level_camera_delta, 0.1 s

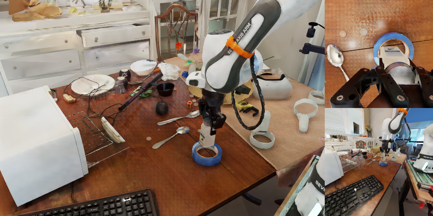R 165 584 753, 0 100 -2, 39 -2 -92, 43. Camera 694, 0 55 83, 100 0 0

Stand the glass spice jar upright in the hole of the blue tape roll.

R501495489502499500459
